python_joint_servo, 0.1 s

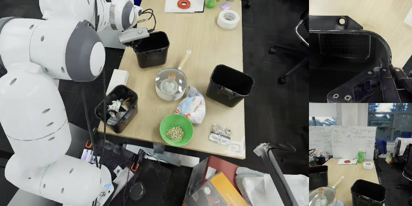R joints 8 30 4 -102 -6 133 -24, 654 124 146, 4 -5 -100, -63 77 -7, 4. Camera 74 -262 885, 40 19 -90, 41 -91 -1
arm.servo_j([0.148, 0.516, 0.064, -1.781, -0.110, 2.316, -0.425])
arm.gripper.move(0.004)

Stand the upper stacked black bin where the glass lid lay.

arm.servo_j([0.148, 0.516, 0.064, -1.782, -0.110, 2.320, -0.424])
arm.gripper.move(0.000)
